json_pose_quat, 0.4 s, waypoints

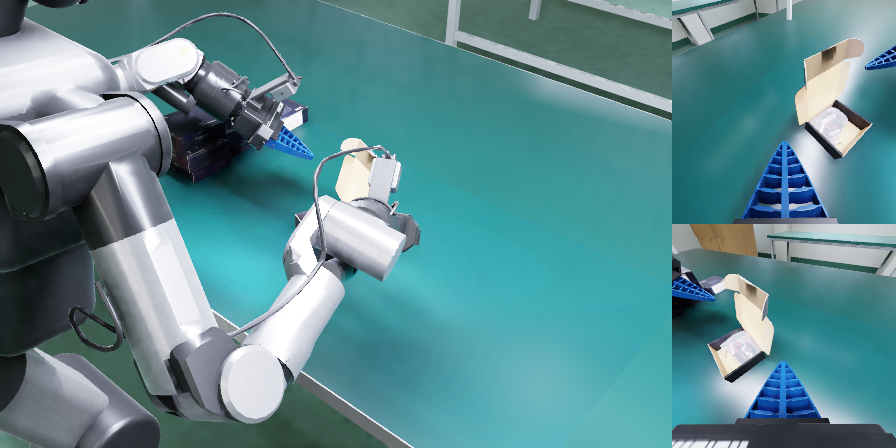R 458 -239 99, 75 37 -55, 45 -89 0, 0. L 539 17 97, 44 -71 -55, -85 -52 -1, 0. Camera -356 -857 878, 60 53 -60, 67 -75 0
{"right": {"position": [0.458, -0.239, 0.099], "rotation": [0.107, -0.857, -0.203, -0.461], "gripper": 0.000}, "left": {"position": [0.539, 0.017, 0.097], "rotation": [0.227, 0.767, -0.434, 0.415], "gripper": 0.000}}

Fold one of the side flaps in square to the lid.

{"right": {"position": [0.476, -0.232, 0.091], "rotation": [0.106, -0.862, -0.212, -0.449]}, "left": {"position": [0.564, -0.007, 0.092], "rotation": [0.235, 0.762, -0.453, 0.398]}}
